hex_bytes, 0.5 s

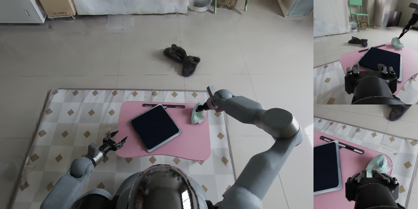R 251 1152 616, -26 93 26, 93 16 34, 18. L -207 1114 442, 50 45 73, 84 -5 -54, 64. Camera 1241, -1 87 50, 100 1 0

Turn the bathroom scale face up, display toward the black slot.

7EE645878ADC949230FFF579A98BB96089238B85E1
